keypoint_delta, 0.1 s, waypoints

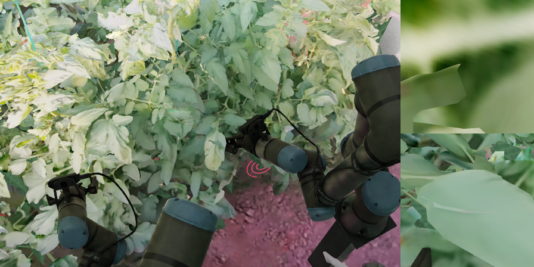R 98 1443 813, -56 52 65, 76 0 65, 87. L -391 1400 614, -23 59 78, 96 0 28, 87. Camera 2193, 0 88 48, 100 0 0

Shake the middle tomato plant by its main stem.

R506492496498504496506504501 L500500499497499499505499503
